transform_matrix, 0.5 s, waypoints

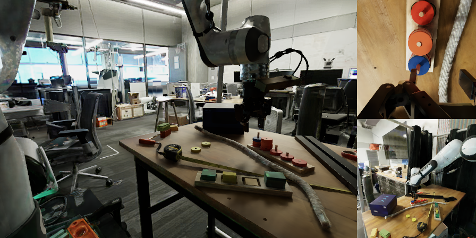R 667 13 86, 11 -1 -99, -94 32 -11, 56. Camera 62 -300 259, 63 75 -21, 76 -65 -2
matrix: -0.317 -0.942 0.114 0.667 -0.948 0.318 -0.005 0.013 -0.031 -0.110 -0.993 0.086; gripper: 0.056

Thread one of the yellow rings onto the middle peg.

matrix: -0.344 -0.939 0.027 0.599 -0.939 0.343 -0.006 0.137 -0.003 -0.027 -1.000 0.077; gripper: 0.055
